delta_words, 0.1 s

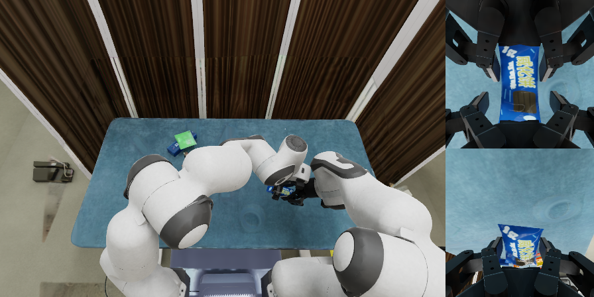R 267 982 431, -63 75 21, -33 -1 -94, 50. L 230 980 445, 0 100 0, -32 -1 -95, 82. Camera 1133, 1 84 55, 100 -1 0

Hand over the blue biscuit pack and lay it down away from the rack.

R right 0 open 1 L right 0 tipaway 0 open 3
